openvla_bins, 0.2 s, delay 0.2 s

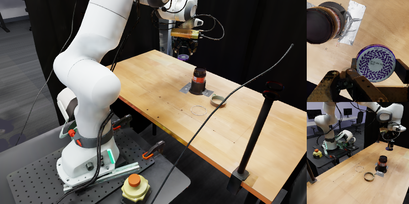R 169 -255 1224, 0 80 60, -95 -18 25, 66. Camera 674, 0 -81 -58

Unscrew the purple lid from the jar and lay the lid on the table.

125 144 143 128 131 130 74
